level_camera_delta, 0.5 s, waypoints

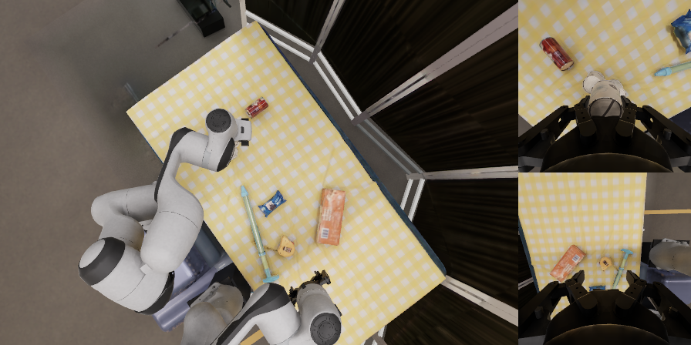R 147 988 -308, 1 100 0, -84 1 -55, 85. L -112 1145 182, -1 100 1, 0 1 -100, 60. Camera 1297, 0 100 5, 100 0 0

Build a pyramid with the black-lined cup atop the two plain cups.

L500517500500500500500
